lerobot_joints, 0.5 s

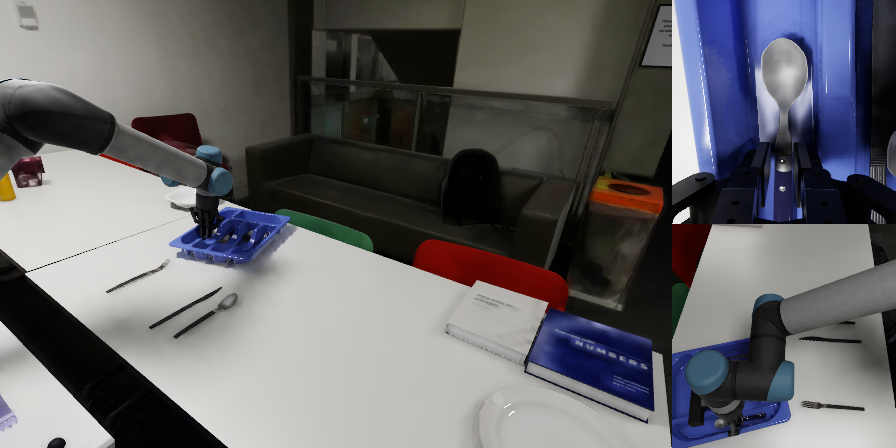R joints -178 -40 73 -120 -80 -12, 741 202 29, -4 17 -98, 23 -96 -18, 15. Camera 10 -835 616, 75 51 -41, 57 -82 3
{"j1.pos": -178.1, "j2.pos": -40.2, "j3.pos": 72.5, "j4.pos": -120.2, "j5.pos": -80.0, "j6.pos": -11.8, "grip.pos": 18}

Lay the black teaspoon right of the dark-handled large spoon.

{"j1.pos": -178.2, "j2.pos": -39.9, "j3.pos": 72.5, "j4.pos": -120.5, "j5.pos": -79.9, "j6.pos": -11.8, "grip.pos": 16}
